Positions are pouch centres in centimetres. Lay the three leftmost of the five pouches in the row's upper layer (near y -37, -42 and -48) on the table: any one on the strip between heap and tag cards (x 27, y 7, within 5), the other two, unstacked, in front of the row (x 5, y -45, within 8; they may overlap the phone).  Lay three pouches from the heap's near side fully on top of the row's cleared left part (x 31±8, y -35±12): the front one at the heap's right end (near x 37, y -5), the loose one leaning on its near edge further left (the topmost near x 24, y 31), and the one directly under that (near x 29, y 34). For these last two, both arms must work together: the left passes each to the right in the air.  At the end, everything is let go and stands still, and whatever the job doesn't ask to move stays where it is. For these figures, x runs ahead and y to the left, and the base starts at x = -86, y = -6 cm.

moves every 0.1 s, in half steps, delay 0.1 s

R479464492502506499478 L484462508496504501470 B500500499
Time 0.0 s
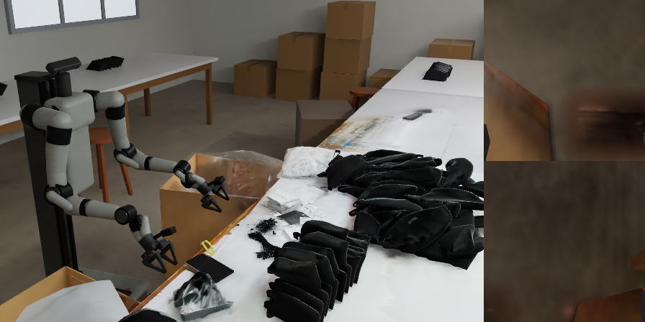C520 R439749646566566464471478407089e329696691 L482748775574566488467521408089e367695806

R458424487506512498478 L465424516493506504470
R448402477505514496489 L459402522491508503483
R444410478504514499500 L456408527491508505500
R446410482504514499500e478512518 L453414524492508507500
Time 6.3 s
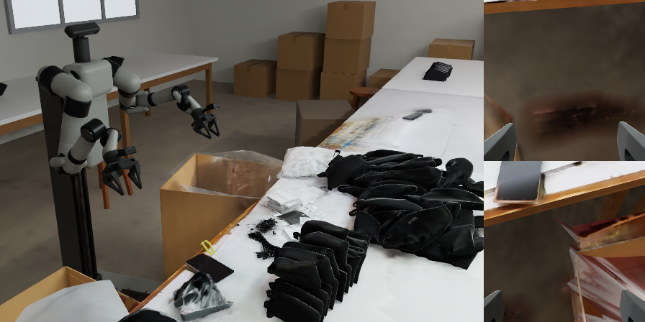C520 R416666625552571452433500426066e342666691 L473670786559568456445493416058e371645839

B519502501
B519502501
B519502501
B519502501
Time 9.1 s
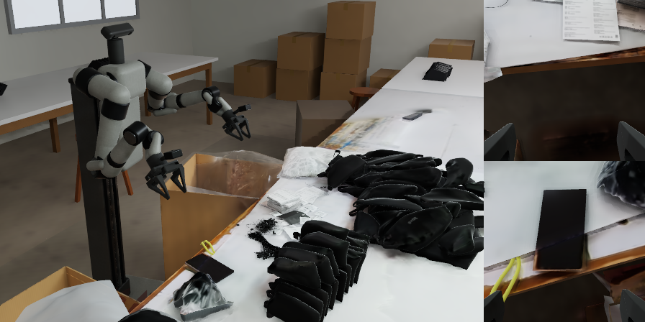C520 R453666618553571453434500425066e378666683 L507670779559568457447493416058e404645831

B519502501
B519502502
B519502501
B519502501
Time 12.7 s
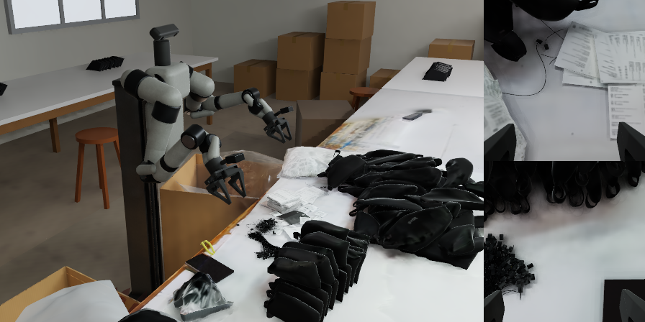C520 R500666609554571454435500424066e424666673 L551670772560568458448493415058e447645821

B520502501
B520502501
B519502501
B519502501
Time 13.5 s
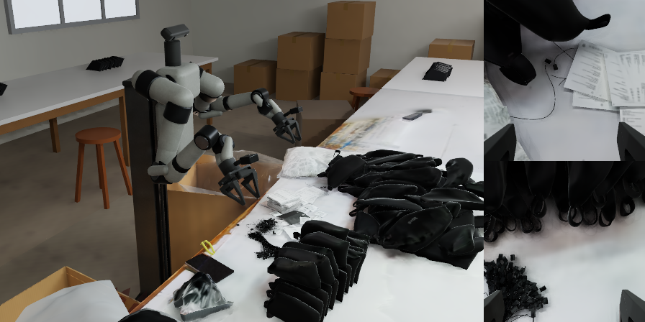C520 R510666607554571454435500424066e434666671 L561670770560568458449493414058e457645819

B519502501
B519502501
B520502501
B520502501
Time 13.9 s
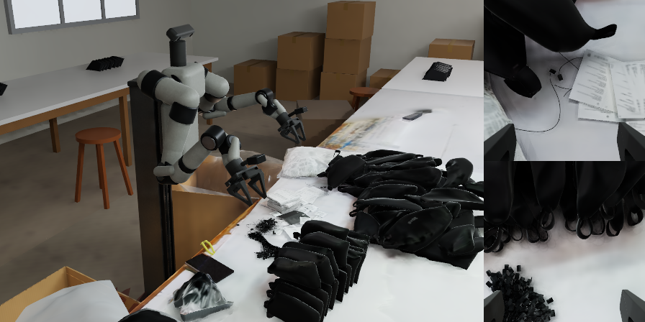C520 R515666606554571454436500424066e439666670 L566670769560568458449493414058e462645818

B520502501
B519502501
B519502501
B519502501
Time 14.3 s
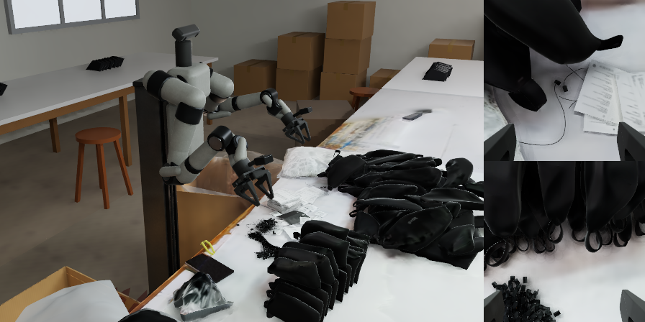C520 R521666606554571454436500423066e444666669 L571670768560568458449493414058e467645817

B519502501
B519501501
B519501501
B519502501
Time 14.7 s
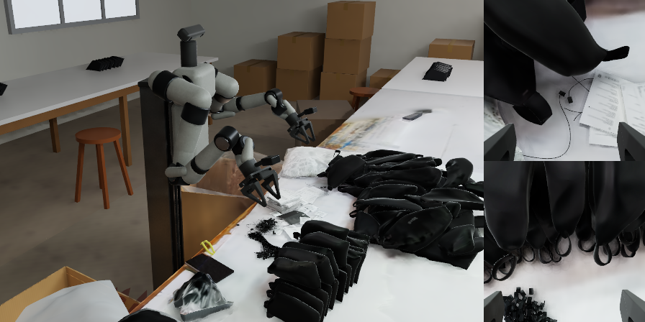C520 R526666605554571454436500423066e449666668 L576670768560568458449493414058e471645816

B519502501
B519502501
B520502501
B520502502
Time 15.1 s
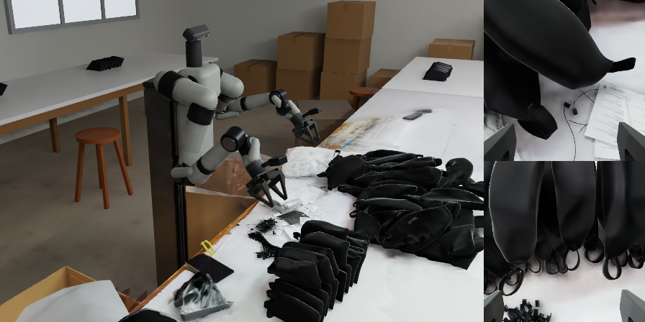C520 R531666604554571455436500423066e454666667 L581670767560568459449493414058e476645815

B520502502
B519502501
B519502501
B519502501
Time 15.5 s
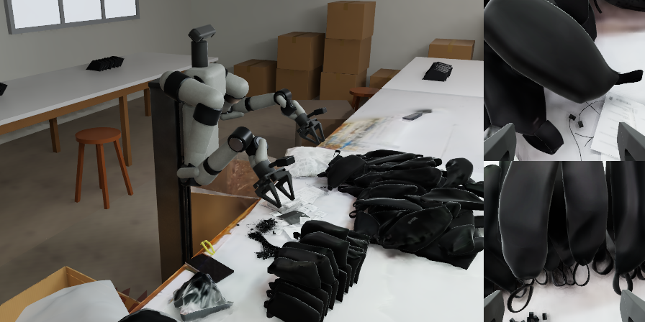C520 R537666603554571455436500423066e460666666 L586670766561568459450493414058e481645814

B519502501
B519502501
B519502501
B519502501
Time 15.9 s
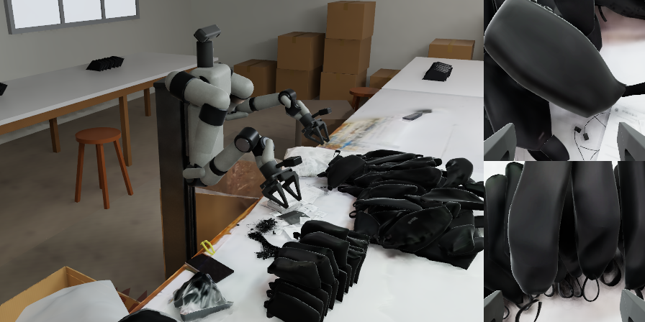C520 R542666602554571455436500423066e465666665 L591670765561568459450493414058e486645813

B519502501
B520502501
B520502501
B520502501
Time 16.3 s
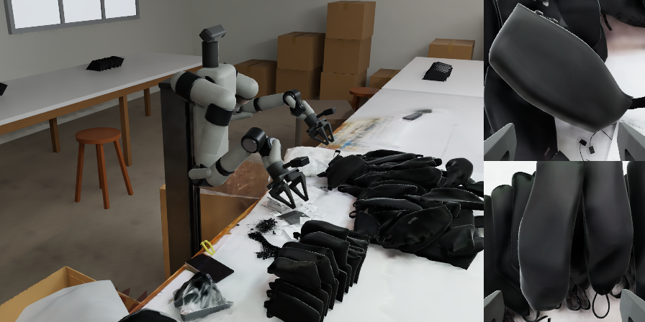C520 R547666601555571455436500423066e470666664 L595670765561568459450493414058e491645812

B519502501
B519502501
B514501501
B509501501
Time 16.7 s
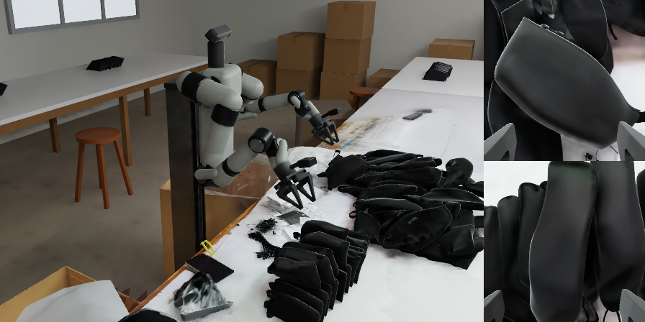C520 R552666600555571455437500423066e474666663 L600670764561568459450493414058e495645812

hold
hold
hold
hold
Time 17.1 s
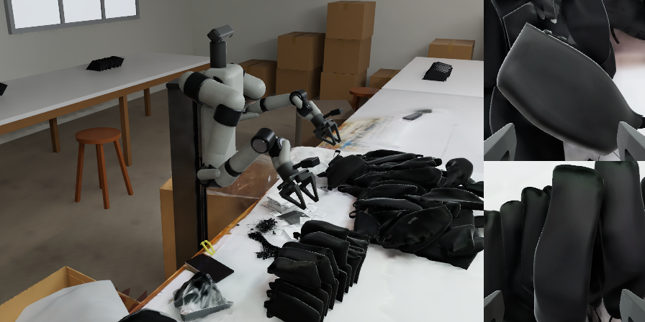C520 R553666600555571455437500423066e478665665 L601670764561568459450493414058e496644811

R504510509505512505507
R509522518511526510507
R520528522515526509500 L499498502
R520526507512522505500 L498492501
R525530491504510501500
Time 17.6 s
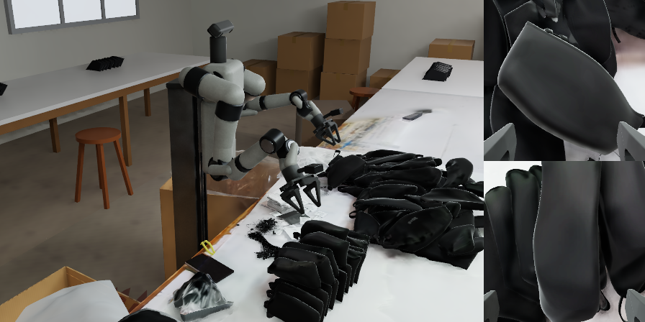C520 R555672602541577451424499435072e485663673 L601670764561568460451493413058e495640812

R526540483 L499506498
R523540475 L499506498
R520534480e515494500
R520522482e520494507 L500504500
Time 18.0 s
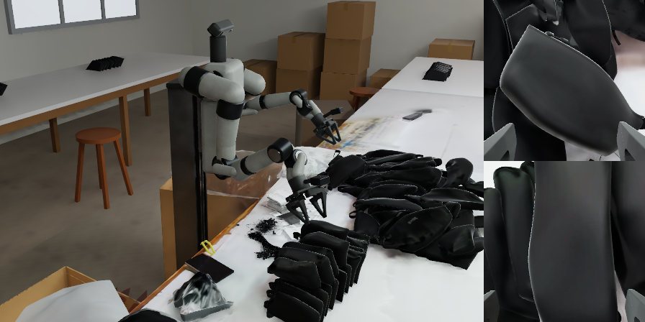C520 R558680598539577451423498436072e488662674 L601670764561568460450493413058e495640812

R517510495
R516510498
R513510495
R513514493
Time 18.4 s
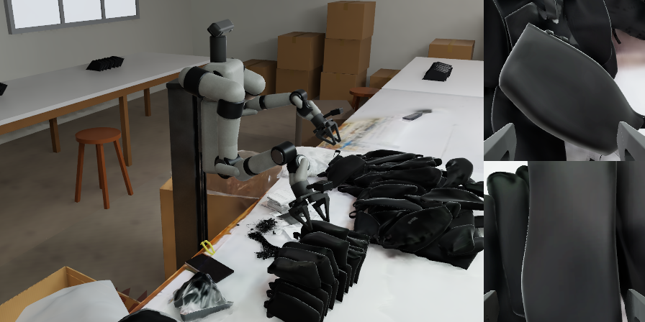C520 R560683596540577451423499436072e490661675 L601670764561568460450493413058e495640812

R511510493e517494508
R510510491e519494509
R516510498
R516510498
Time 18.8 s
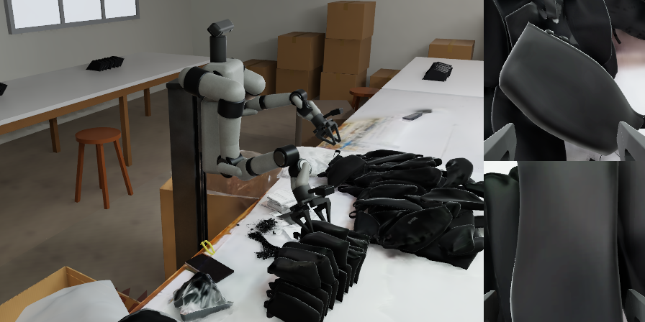C520 R562685595540577451423499436072e492661676 L601670764561568460450493413058e495640812

R508504498
R506500498
R504498499
hold
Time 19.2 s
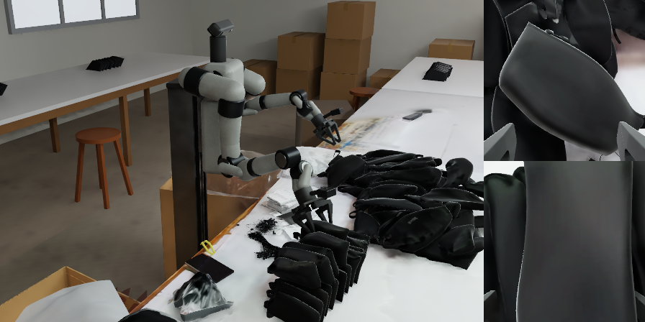C520 R562686594540577451423499436072e492661676 L601670764561568460450493413058e495640812

hold
hold
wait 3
R500498500500500500460
R500498500500500500460
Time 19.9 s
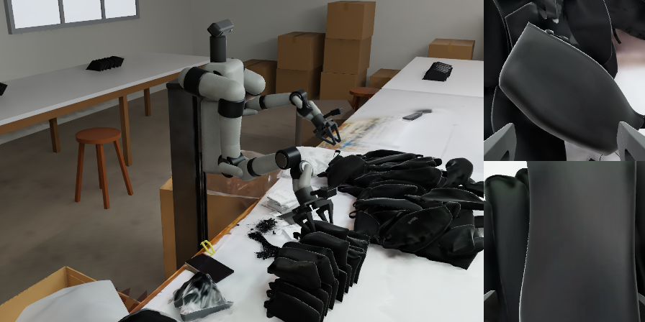C520 R563686594541577451424499435059e492661676 L601670764561568460450493413058e495640812

R501498502500500500460
R501498502500500500460
R500498500500500500460
R500498500500500500460
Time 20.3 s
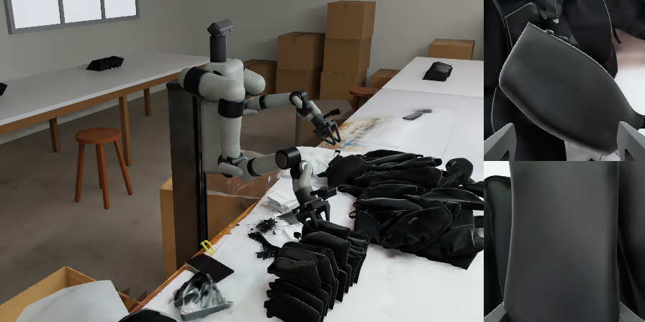C520 R563686594541577451424499435044e492661676 L601670764561568460450493413058e495640812

hold
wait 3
R482474525505498497490
R461450549511496493490
R447460551515494486490
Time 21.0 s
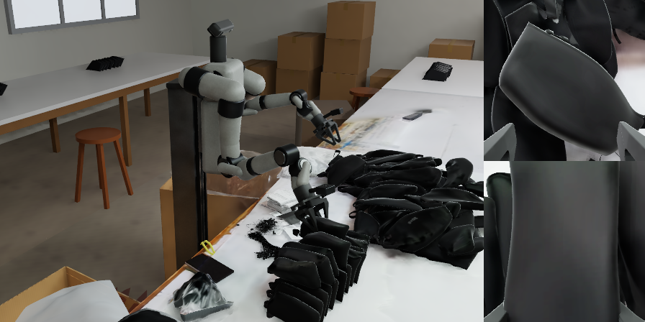C520 R560680599543577454425503434043e490661677 L601670764561568460450493413058e495640812

R439496545519492485490
R431514535519494487490
R432510534519492487490
R435506536519492485490
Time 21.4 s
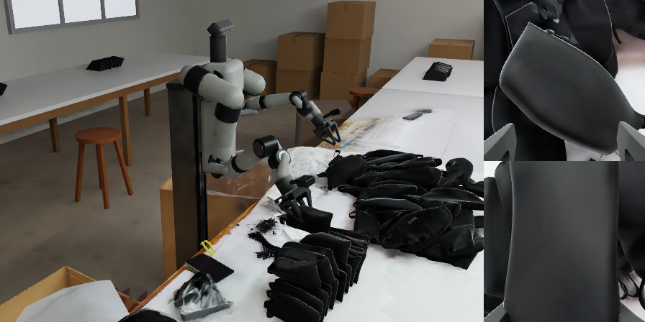C520 R550680607556577468431523432043e478664680 L601670764561568460451493413058e495640812

R431502530515492488490
R428506531515492488490
R430506533515492488490
R434506532516492490490
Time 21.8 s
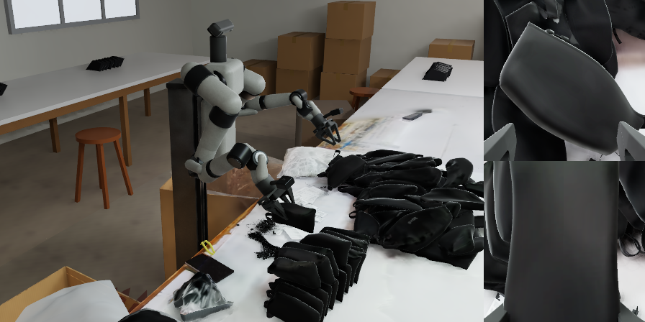C520 R537680614567572482439540432043e460663679 L601670764561568460451493413058e495640812

R432510526517492487490
R432512524522488482490
R449512518516492490490
R451526494518500491490
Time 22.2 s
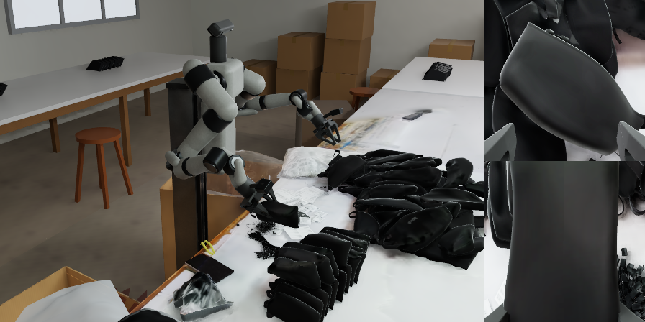C520 R524682619573568495446553434043e443659680 L601670764561568460451493413058e495640812

R453526479522502482490e438468483
R449528472517504487490e444470482
R458540474516502492490
R474538465517502487490
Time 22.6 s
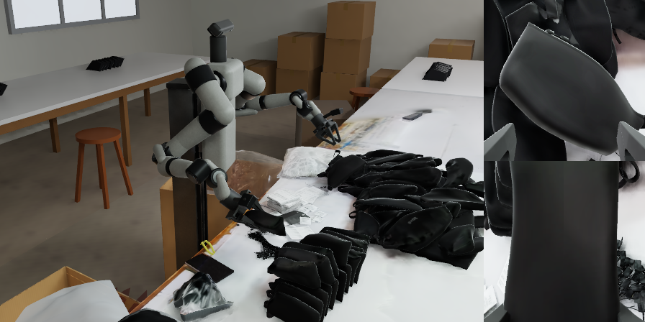C520 R517687615581558503453568444043e434655677 L601670764561568460450493413058e495640812

R473542460516504490490
R484528479511500495490
R491526490e510504497
R495528495e514508505
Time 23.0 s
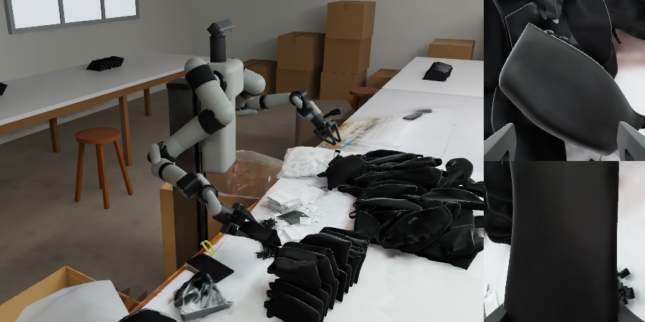C520 R513694608583555506455573449043e432653673 L601670764561568460450493413058e495640812

R498528499
R499522498
R497518497
R496516499e513506509
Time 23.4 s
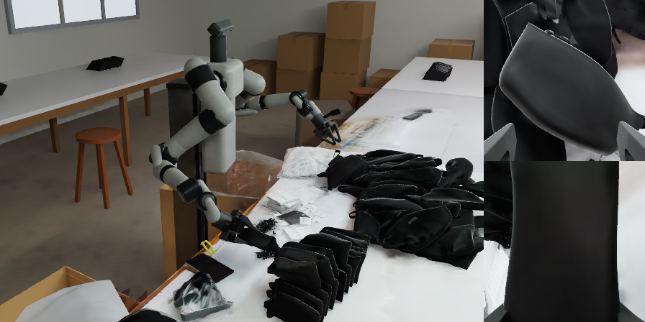C520 R512699608584554506455574450043e433654674 L601670764561568460450493413058e495640812

R498514499e517510510
R499512498
R499512498
R498512501
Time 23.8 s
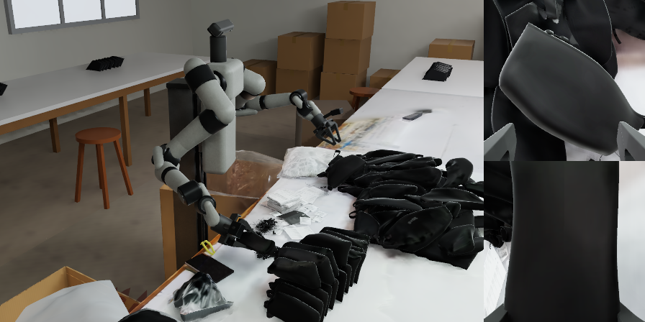C520 R512702608584555506455574450043e435655674 L601670764561568460450493413058e495640812

R500504500
Re508504506
Re508504506
hold
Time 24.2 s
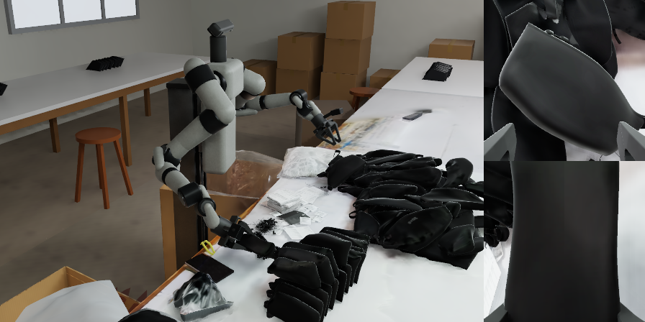C520 R512703607583555506455574449043e435655674 L601670764561568460450493413058e495640812

hold
hold
hold
hold
R498498501500500500525
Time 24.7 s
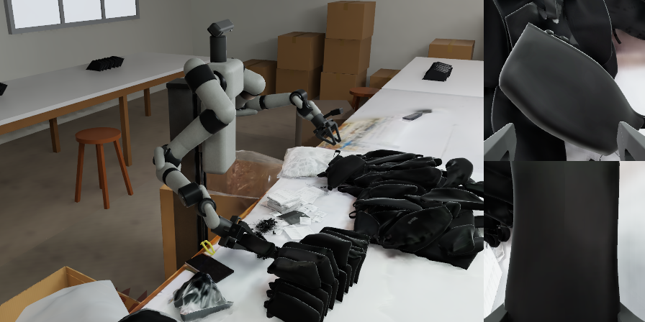C520 R512703608584555506455574450043e436656675 L601670764561568460450493413058e495640812

R498498501500500500525
R498500499500500500523
R500500500500500500505
hold
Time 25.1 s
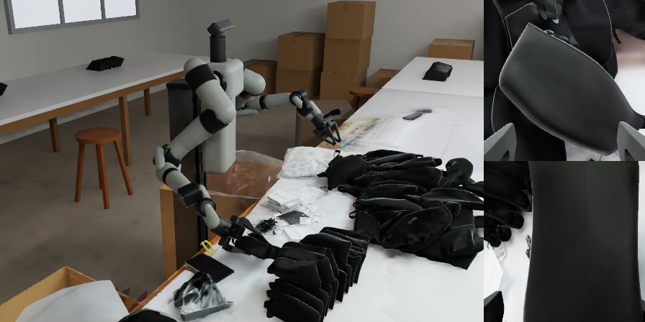C520 R512703608584554506456574450067e436656675 L601670764561568460450493413058e495640812

hold
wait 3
R481486499
R462472498
R457456493
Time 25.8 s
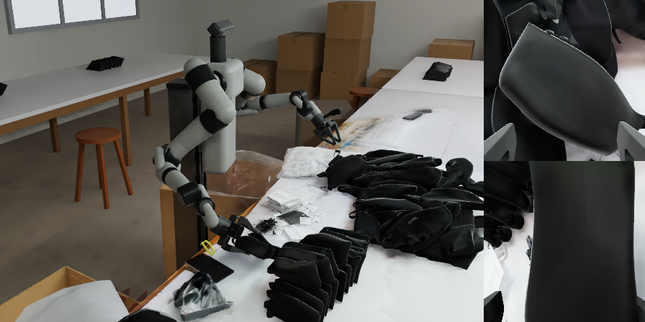C520 R508700606584554505455574450067e435655675 L601670764561568460451493413058e495640812

R464454495
R492446484486498508500e508500500
R512442476473496515500e522508496
R537436468469498516500
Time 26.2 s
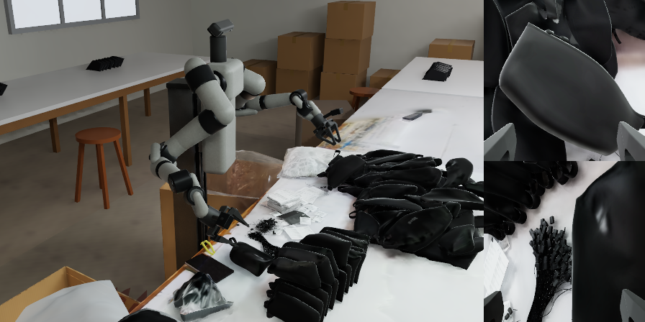C520 R504691604580559501452567444067e434654675 L601670764561568460450493413058e495640812

R541438460470498518500
R545438459470498518500
R543440458468498521500
R554442461468498519500
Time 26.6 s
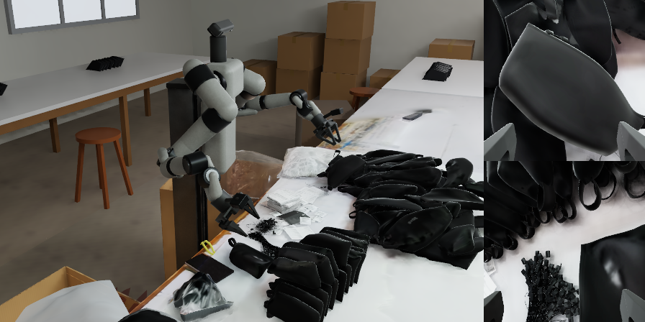C520 R512680596571569489444547432067e442656669 L601670764561568460450493413058e495640812

R563448463468498519500
R573464472475496517500e540498446
R574474474481498513500e539494444
R570480475483498513500
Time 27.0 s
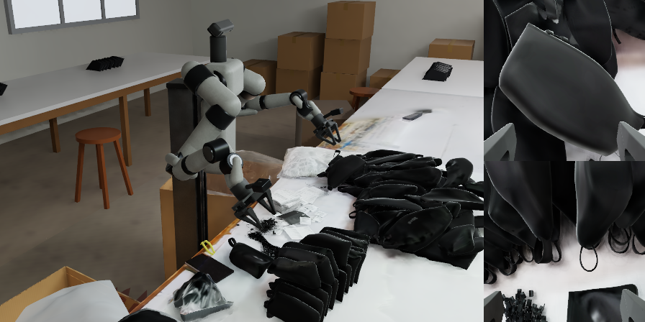C520 R525673590562575476440526424067e451657660 L601670764561568460450493413058e495640812

R568486474483500513500
R570486475482500511500
R565490481486500510500
R540492485489500507500
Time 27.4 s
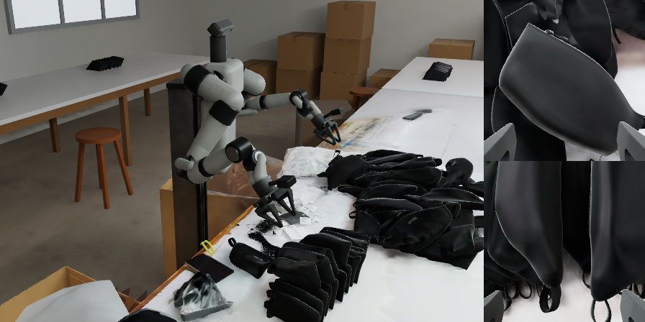C520 R538672586556577468439513422067e460657654 L601670764561568460450493413058e495640812

R534492487491500506500
R531494486491500506500
R535496491493498506500
R527490487491500504500
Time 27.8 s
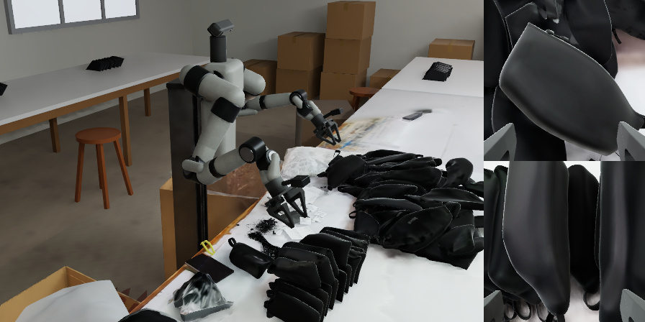C520 R545672585553577465439506421067e465656650 L601670764561568460451493413058e495640812

R522496490495500503500
R516498492495500503500
R514496492495500503500
R515496494e521500501
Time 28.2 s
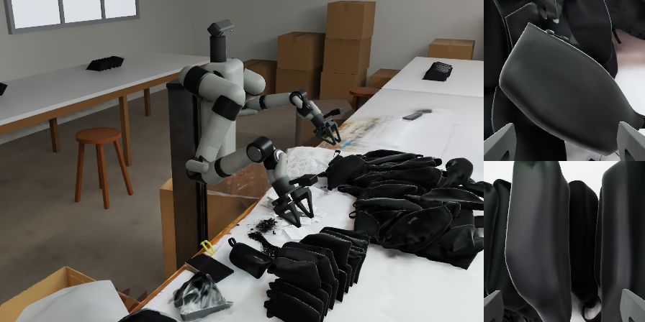C520 R548671583552577463439503421067e468655649 L601670764561568460451493413058e495640812

R515496494497502503500e523500502
R519498501499500502500
R513500503
hold
